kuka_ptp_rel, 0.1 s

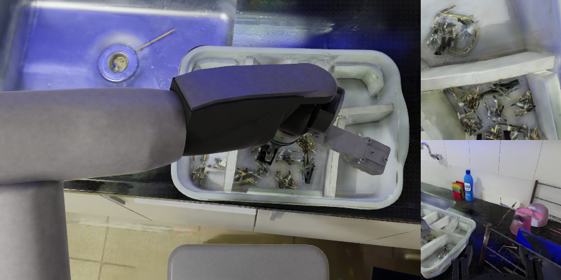R joints -50 29 92 -125 54 42 66, 255 -422 251, 90 37 -25, 39 -92 2, 70. L joints -121 -2 121 -92 -60 52 -53, 357 -35 30, 6 14 -99, -94 34 -1, 33. Camera 150 -4 867, 25 7 -97, 2 -100 -7

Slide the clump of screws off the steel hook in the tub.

L: PTP_REL {A1 -0.06, A2 -0.02, A3 -0.02, A4 0.05, A5 0.01, A6 0.01, A7 -0.09}
L: GRIP(32.7)
